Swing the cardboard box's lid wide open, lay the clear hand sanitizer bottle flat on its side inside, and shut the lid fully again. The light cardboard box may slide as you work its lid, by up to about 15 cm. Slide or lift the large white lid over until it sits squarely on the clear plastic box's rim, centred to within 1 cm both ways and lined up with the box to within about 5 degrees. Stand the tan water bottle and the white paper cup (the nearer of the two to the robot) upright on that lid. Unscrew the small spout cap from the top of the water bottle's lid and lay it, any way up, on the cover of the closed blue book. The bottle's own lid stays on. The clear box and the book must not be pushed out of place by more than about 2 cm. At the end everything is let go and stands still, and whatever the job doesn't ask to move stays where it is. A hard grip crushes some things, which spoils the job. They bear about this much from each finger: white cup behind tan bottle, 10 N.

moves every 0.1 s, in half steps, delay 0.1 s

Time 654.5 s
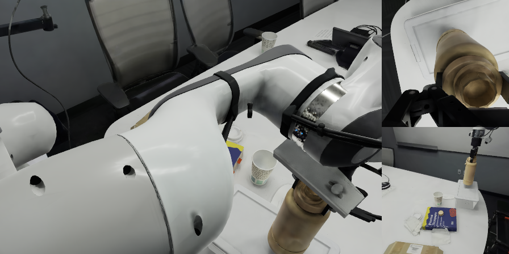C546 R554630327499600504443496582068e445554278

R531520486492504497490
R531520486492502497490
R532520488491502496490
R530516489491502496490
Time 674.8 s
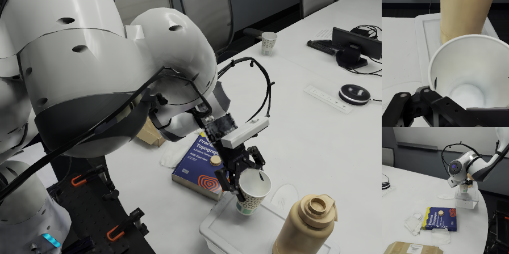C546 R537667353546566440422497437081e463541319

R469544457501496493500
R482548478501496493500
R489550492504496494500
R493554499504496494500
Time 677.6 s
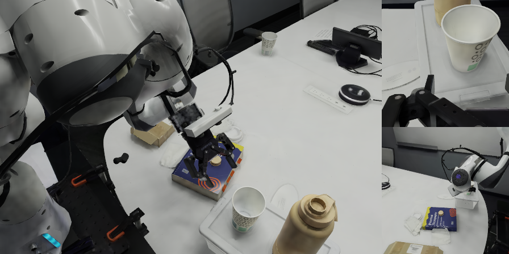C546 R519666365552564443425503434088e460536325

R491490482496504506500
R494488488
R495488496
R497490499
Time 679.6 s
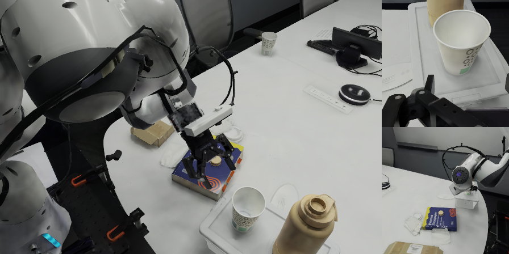C546 R518665363549564441424500436088e459534325

done
